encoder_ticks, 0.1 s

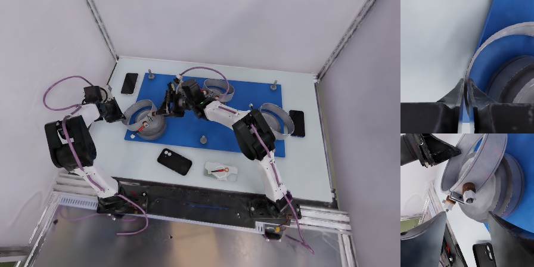R joints 40 129 97 2 -31 44, 378 165 129, 22 87 -43, 38 -48 -79, 57. L joints 16 103 63 -18 16 -6, 396 373 55, 57 -13 -81, 23 -93 30, 5. Camera -149 -25 937, 47 3 -88, 3 -100 -1
2500,3518,3153,2075,1692,2552,57,2232,3225,2762,1841,2228,1977,5

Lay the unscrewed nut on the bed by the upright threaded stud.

2491,3567,3179,2104,1659,2721,58,2232,3225,2762,1841,2228,1977,0
